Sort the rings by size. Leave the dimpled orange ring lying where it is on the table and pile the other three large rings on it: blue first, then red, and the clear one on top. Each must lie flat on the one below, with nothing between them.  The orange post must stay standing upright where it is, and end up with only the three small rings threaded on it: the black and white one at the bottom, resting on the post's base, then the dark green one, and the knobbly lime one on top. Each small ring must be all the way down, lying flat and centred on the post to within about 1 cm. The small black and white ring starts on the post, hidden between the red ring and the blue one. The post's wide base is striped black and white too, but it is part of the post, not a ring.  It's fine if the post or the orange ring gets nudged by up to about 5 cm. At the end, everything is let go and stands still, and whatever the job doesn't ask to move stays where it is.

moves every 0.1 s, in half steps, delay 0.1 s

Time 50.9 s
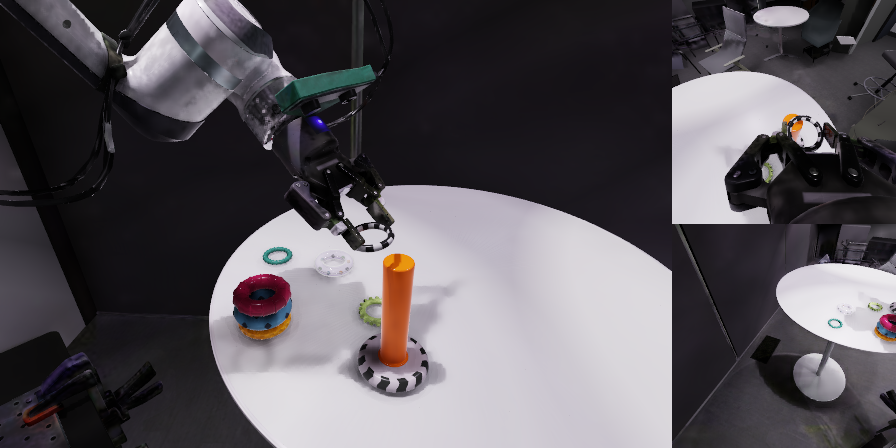C529 R512565357560564452436501423060e401456322

R543514493
R539512494
R538512495
R537512493
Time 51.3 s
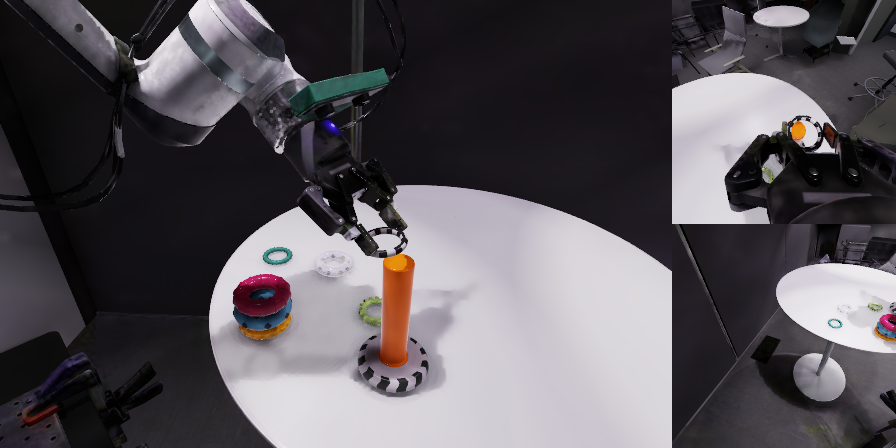C529 R515566356559564451436501423060e403457323

R537512493
R532510496
R527510499
R522508502
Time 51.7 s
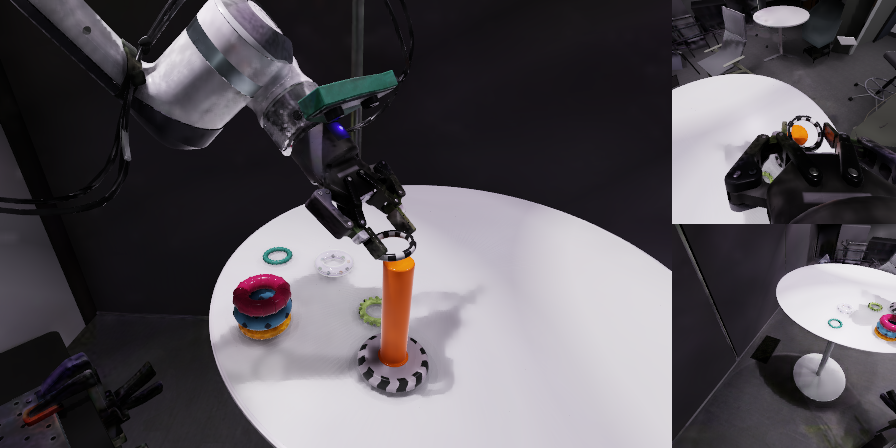C529 R517566355559564451436501423060e404457323

R520508501
R520508501
R518508501
R516508500
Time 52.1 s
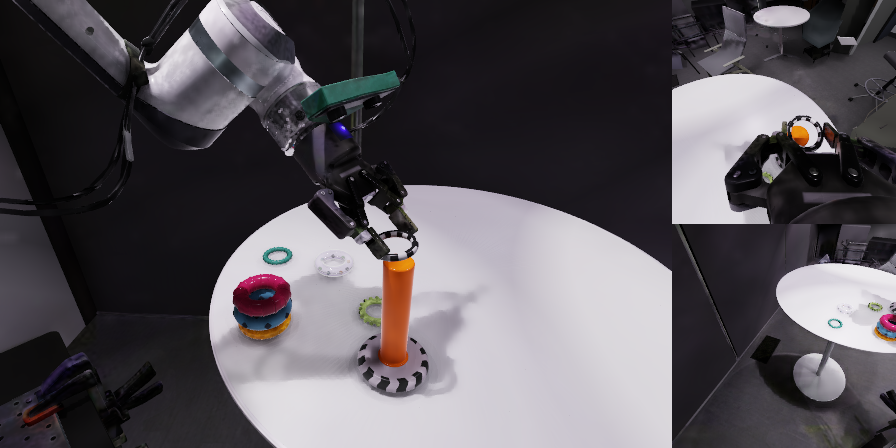C529 R518567355559564451436501423060e404457324

R512506501
R508504502
hold
hold
